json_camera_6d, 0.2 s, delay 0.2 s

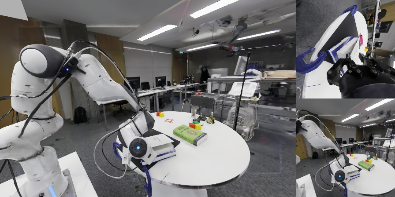R -34 325 723, 1 41 91, -4 -91 41, 40. Camera 587, -5 -98 -21
{"arm": {"position": [-0.034, 0.325, 0.723], "rotation": [-0.999, 0.038, -0.009, -0.038, -0.912, 0.408], "gripper": 0.040}}

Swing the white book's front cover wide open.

{"arm": {"position": [-0.038, 0.267, 0.741], "rotation": [-0.998, 0.053, -0.032, -0.062, -0.806, 0.588], "gripper": 0.040}}
